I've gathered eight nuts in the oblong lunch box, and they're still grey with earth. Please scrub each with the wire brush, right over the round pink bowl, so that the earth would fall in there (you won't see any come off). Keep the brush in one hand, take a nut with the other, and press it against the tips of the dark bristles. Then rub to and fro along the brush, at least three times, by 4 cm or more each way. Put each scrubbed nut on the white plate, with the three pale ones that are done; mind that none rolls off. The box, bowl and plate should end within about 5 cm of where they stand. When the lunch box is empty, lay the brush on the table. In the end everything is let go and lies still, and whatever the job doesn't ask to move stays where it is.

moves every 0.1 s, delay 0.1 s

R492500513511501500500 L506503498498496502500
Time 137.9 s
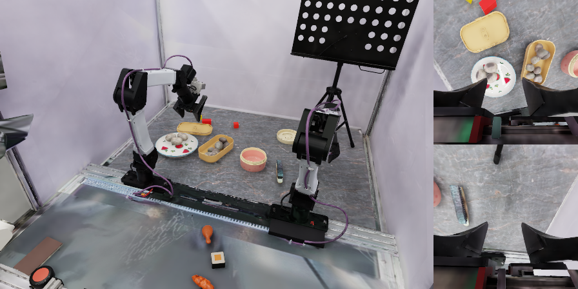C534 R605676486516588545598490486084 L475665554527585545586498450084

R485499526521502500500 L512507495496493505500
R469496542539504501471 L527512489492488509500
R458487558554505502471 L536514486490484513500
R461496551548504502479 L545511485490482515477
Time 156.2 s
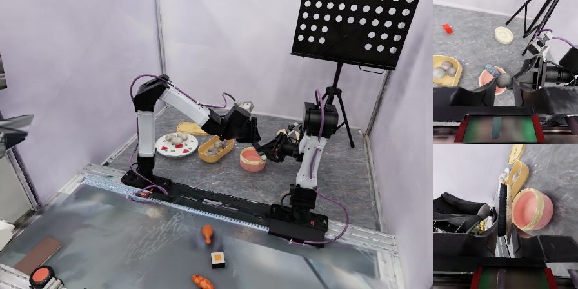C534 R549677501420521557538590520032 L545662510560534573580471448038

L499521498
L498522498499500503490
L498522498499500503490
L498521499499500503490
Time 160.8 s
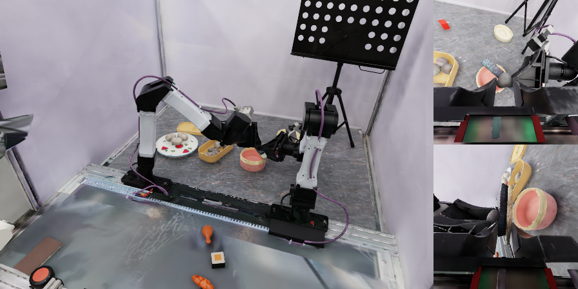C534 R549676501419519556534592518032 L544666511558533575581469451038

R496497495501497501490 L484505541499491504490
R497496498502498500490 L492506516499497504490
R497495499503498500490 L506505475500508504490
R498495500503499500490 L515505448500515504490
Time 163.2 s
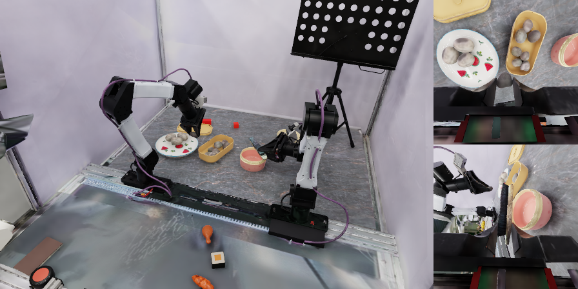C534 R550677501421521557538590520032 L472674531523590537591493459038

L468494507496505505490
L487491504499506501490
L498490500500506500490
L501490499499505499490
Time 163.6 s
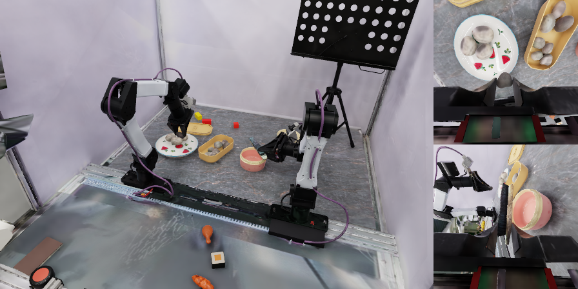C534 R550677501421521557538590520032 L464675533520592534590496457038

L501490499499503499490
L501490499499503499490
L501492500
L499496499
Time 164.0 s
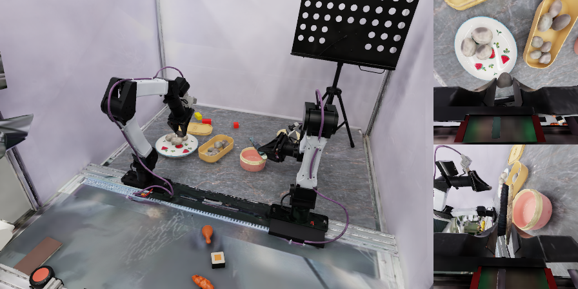C534 R550677501421521557538590520032 L465673533521592534589496455038

L498499499
hold
hold
hold
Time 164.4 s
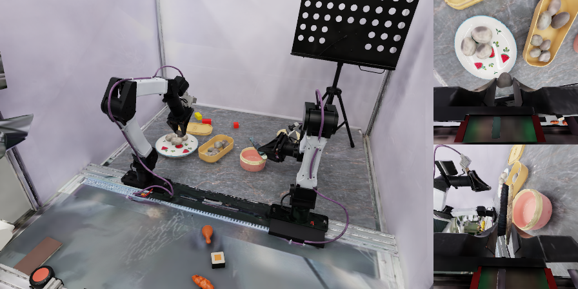C534 R550677501421521557538590520032 L464672532521592532589495455038

hold
L502501508502490500490
L503503514502480500490
L504506524503466501490
L506508533505454501490
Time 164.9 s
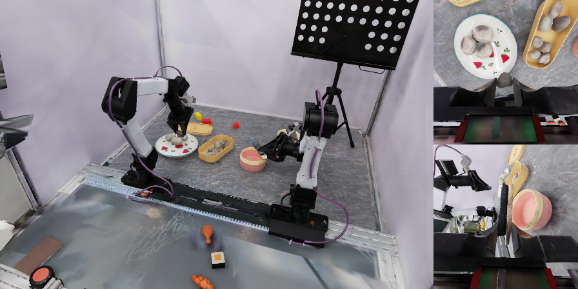C534 R550677501421520557538590520032 L464673534517593533594495465038

L507509536506449502490
L507509536506447503490
L505509534506448504490
L504510532506448505490
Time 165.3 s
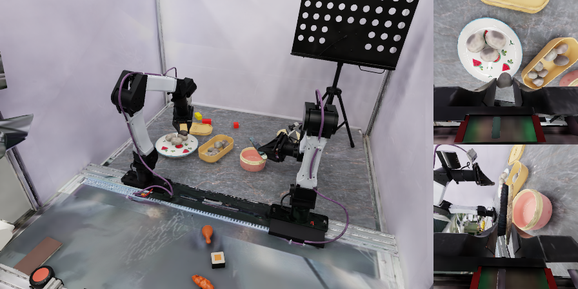C534 R550677501421520557538590520032 L467677544498593536600499509038

L501512525505450506490
L498514518504451507490
L501522516504469505490
L505529516505485502490
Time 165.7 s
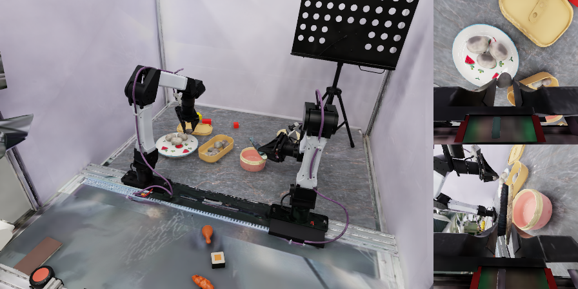C534 R550677501421521557538590520032 L469682552480593532587502549038

L504531510504495501490
L503530506504498501490
L499531499
L498531495500499502490
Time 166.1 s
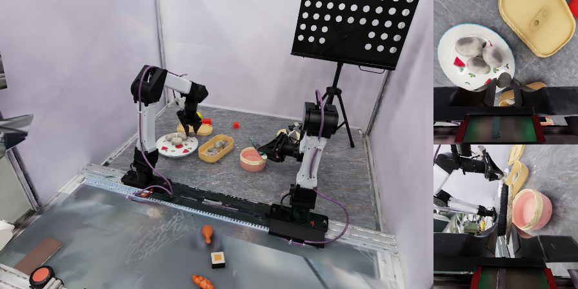C534 R550677501421521557538590520032 L471689554480592533586500551038

L498523495
L498516495
L498510495
L497509494
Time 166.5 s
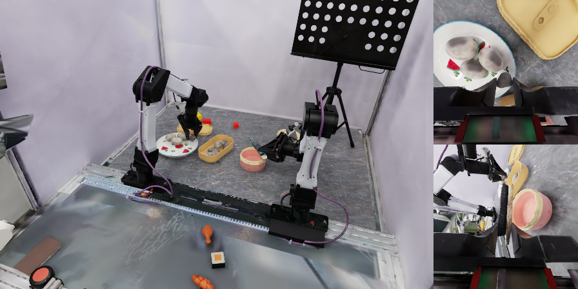C534 R550677501421521557538590520032 L471693555481592533586499551038

L496510492499499503490
L496509492499499503490
L496508492499499503490
L497505496
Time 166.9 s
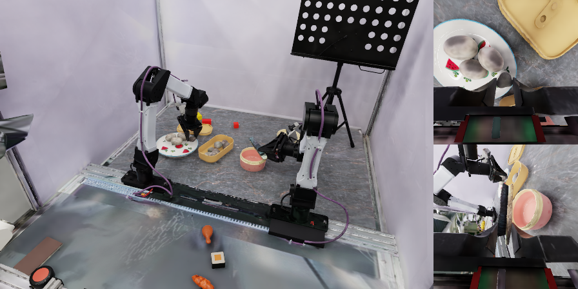C534 R550677501421521557538590520032 L471695553480593532586501551038

L497502499
L497501502
L497500502
L498500501
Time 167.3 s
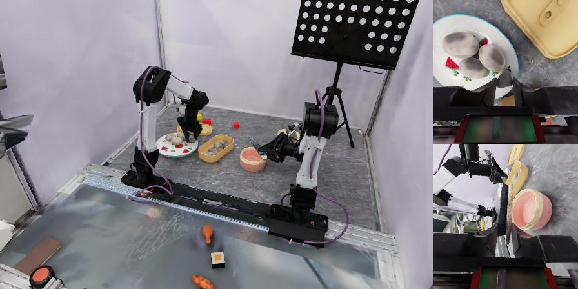C534 R550677501421521557538590520032 L471695553479592532586501552038

hold
hold
hold
hold
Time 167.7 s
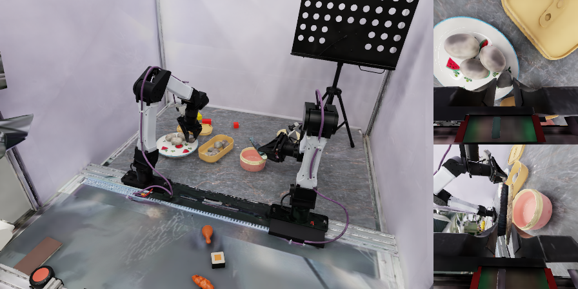C534 R550677501421521557538590520032 L470695553478592533585502552038

L500500499500500500514
L500500499500500500508
L500499499500500500507
L500498499
L498486496498500501500
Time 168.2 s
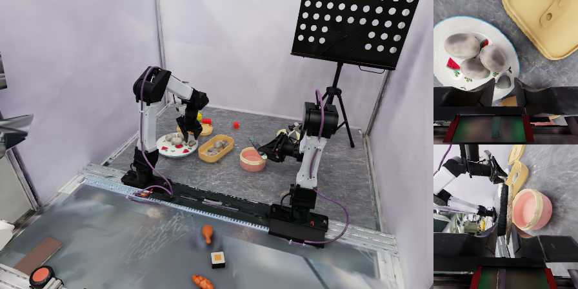C534 R550677501421521557538590520032 L470695553478592533585502552045

L495474492497500502500
L498454490495495497500
L503435490494490491500
L532437491498482482500
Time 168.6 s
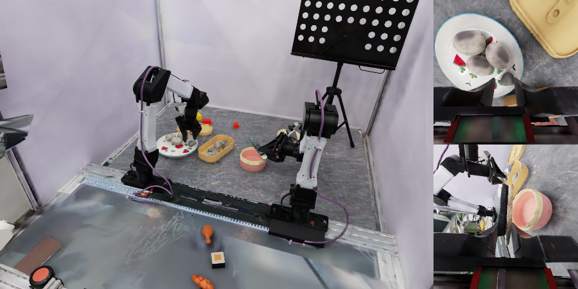C534 R550677501421521557538590520032 L470690551476593528584506554045

L557448488500475475500
L575475481499475474516
L586493478497478475516
L585504478496480477512
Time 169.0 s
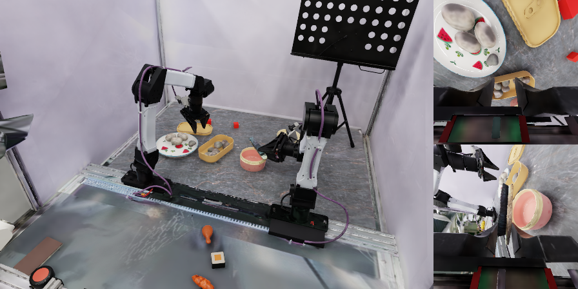C534 R550677501421521557538590520032 L487679548490596527572488568060

L582509482495480479500
L564507486496486484500
L550502490498492488500
L532495497499496491500
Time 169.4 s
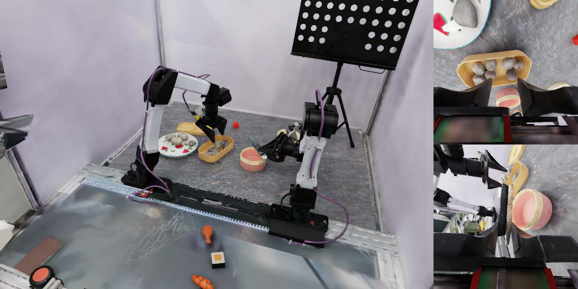C534 R550677501421521557538590520032 L506686540496597522562485577060

L520491501500497493500
L514489504500498494500
L512489504500499494500
L511489504499499495500
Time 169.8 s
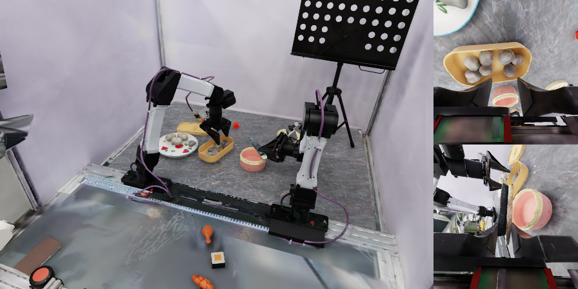C534 R550677501421521557538590520032 L508687540497597522560484578060

L510490503499500495500
L509492502499500496500
L504497499
hold
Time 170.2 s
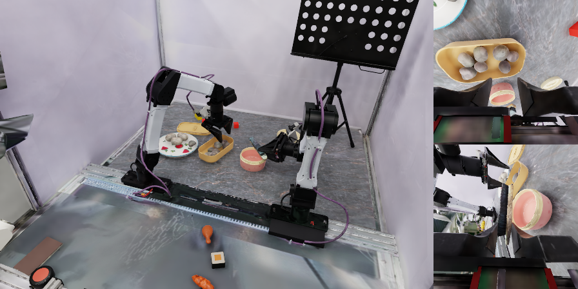C534 R550677501421521557538590520032 L511684541501597523559481578060

hold
hold
hold
hold
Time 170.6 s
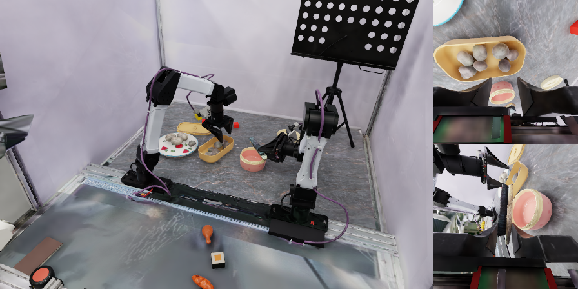C534 R550677501421521557538590520032 L512684540502598522559481578060

hold
L501507504501500499489
L504515507502500498489
L503522507502500498492
L501528505
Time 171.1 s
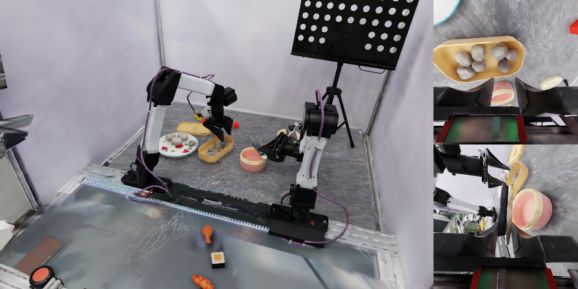C534 R550677501421521557538590520032 L513685542504597523559479578050

L498531503
L498530503
L497529502499500502500
L495529500
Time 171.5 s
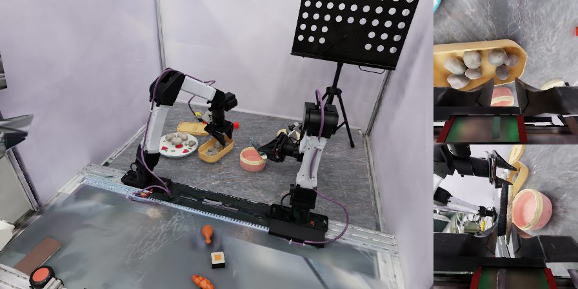C534 R550677501421521557538590520032 L514693543504597523559479578050

L494523499
L493516498
L494510498
L494507498
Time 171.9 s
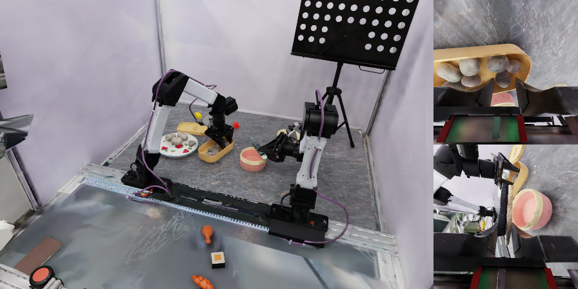C534 R550677501421521557538590520032 L514697543503597523559480579050

L493507497
L493508497
L493506497
L496503499
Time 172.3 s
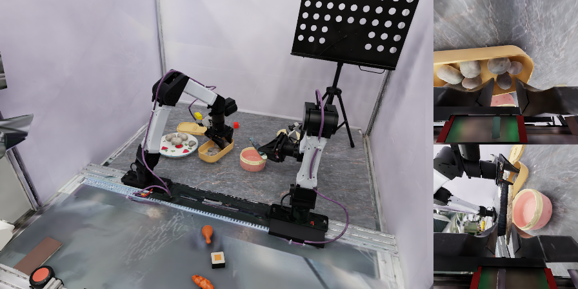C534 R550677501421521557538590520032 L512699542502598522558481579050

hold
hold
hold
hold
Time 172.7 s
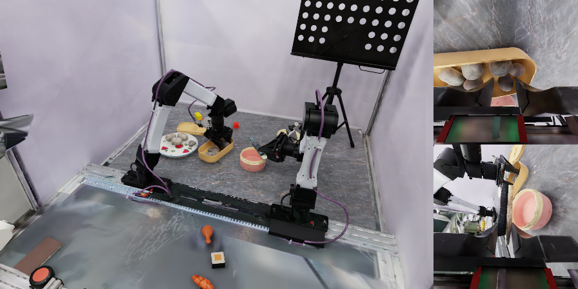C534 R550677501421521557538590520032 L512699543502598522559481579050

hold
L499499500500501501460
L500499500500500501460
L500499500500500501462
L500498500500500500466
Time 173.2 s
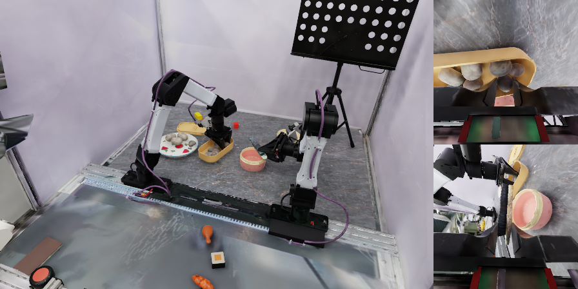C534 R550677501421521557538590520032 L512699543502597522559481578035

L500498501500500500466
L500498501500500500466
L496487496499500502490
L491476491498500503490
L491461492502503503490
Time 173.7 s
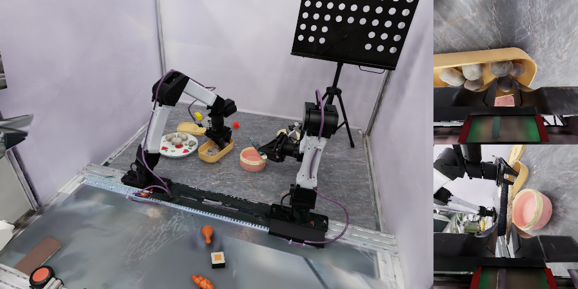C534 R550677501421521557538590520032 L511699541500598520559484579035

L493446495507505502490
L498426505523517501490
L501414512537527502490
L511413506544533503490
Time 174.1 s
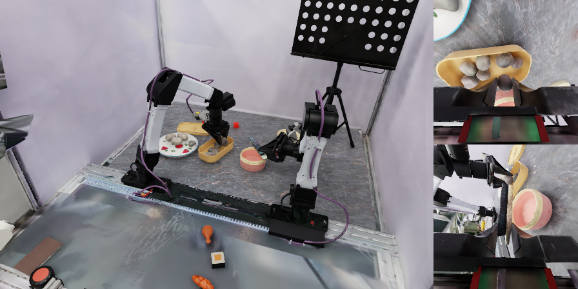C534 R550677501421521557538590520032 L509683542501595532567476570035

L519419500547533504490
L533433493546530505490
L545442489545528505490
L556448484544528504490
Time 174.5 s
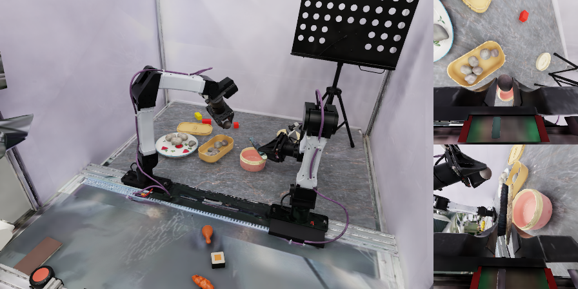C534 R550677501421521557538590520032 L518662537516574565586457527035

L560448480544529502490
L562456479544530501490
L564462477543531500490
L551490479533527502490
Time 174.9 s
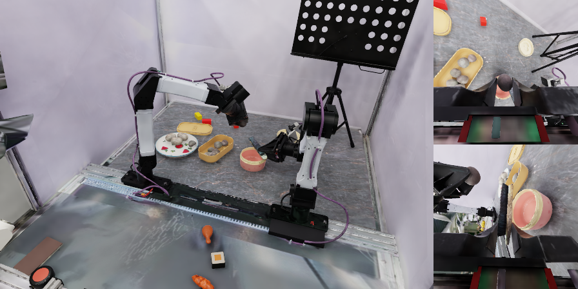C534 R550677501421521557538590520032 L535654527539549578590462479035

L539516480523522505490
L524521488514513504490
L516513494508507502490
L512496498505503497490
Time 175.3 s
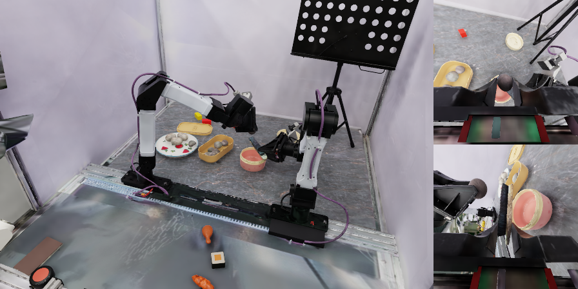C534 R550677501421521557538590520032 L542661522549541577587476457035

L511487499504502493490
L510489498503501493490
L509490498502501494490
L507493498501501495490
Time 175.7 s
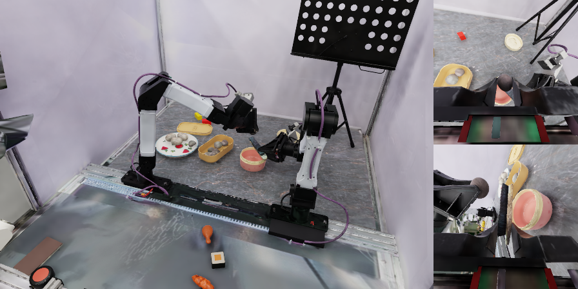C534 R550677501421521557538590520032 L544659523551537577586474455035

L504496498501500497490
L502499498
hold
L499503500
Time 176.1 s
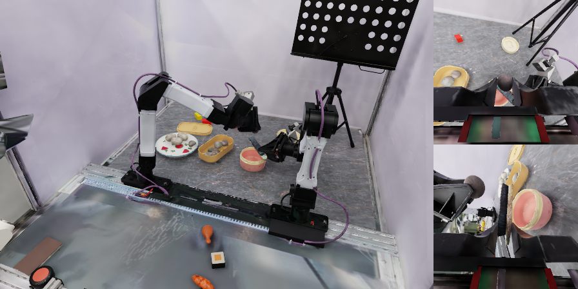C534 R550677501421521557538590520032 L545657522553535577584472455035

L499502501
L499502501
L499502501
L499502500
L499502500
L499502500
L500502500
L500502500
L497507490499502499490
L495513480500504498490
L497519473500506497490
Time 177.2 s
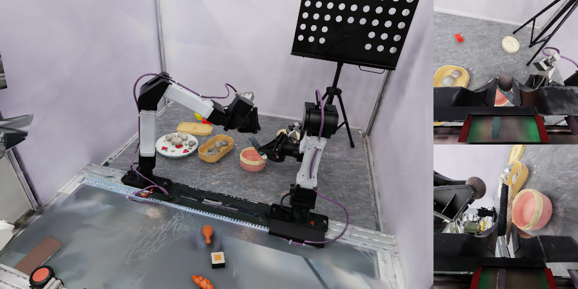C534 R550677501421521557538590520032 L544661521553536577585474454035

L502514470500507495490
L508503480500505494490
L509500488500503494490
L508498495500501495490
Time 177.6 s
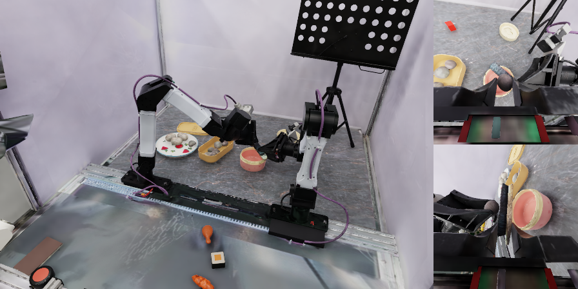C534 R550677501421521557538590520032 L544667513557537573582475449035

L505499498500501497490
L504499498
L503498498
L503498498
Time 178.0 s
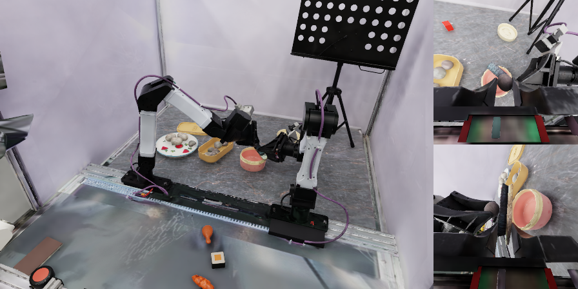C534 R550677501421521557538590520032 L544668512558536573582474448035

L503498498
L503498498
L502498498
L501499499
L500501499
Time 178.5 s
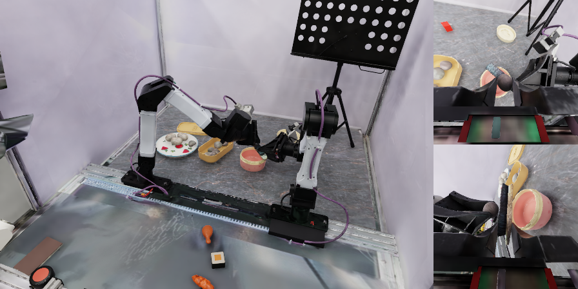C534 R550677501421521557538590520032 L545667512559535573581472448035

hold
R499494501501500502490
R498488502501500504490
R498491500500499503490 L498500509499498500490
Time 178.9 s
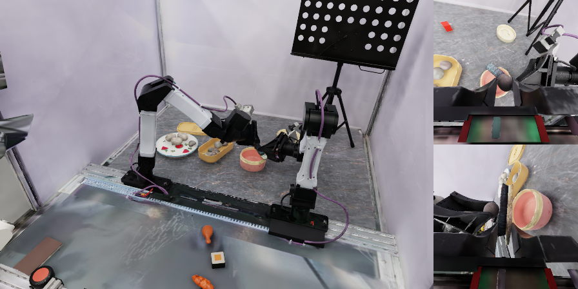C534 R550676502421520558537591520032 L545667512558535573581472448035

R497496497500497502490 L494501518499496500490
R497497495500496502490 L487502535499491501490
R496497493500495502490 L481502552499487501490
R496496495500496502490 L483501544499489501490
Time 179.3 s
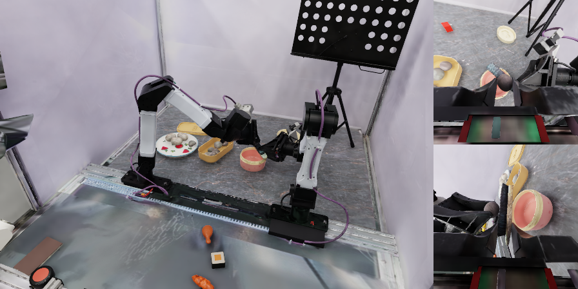C534 R550676502421520558537591518032 L544667517556534575582471452035

R498496497501497501490 L489502524500494502490
R499495499 L504502480500505502490
R500495501502499500490 L515503450500513502490
R500495503502500500490 L517503442500515502490
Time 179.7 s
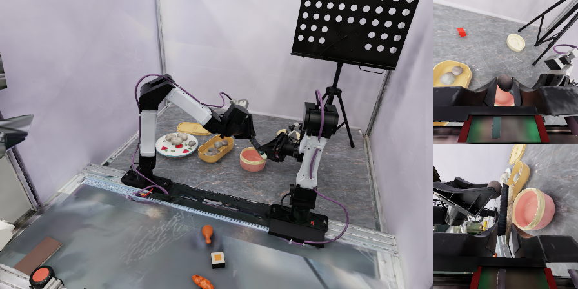C534 R549676501420520556535592518032 L542666521553534578584471455035

R501494504503501500490 L515503447499514502490
R500495502503500500490 L500503492499503502490
R499497499501498501490 L489503530499493502490
R498498498 L481504552499487502490
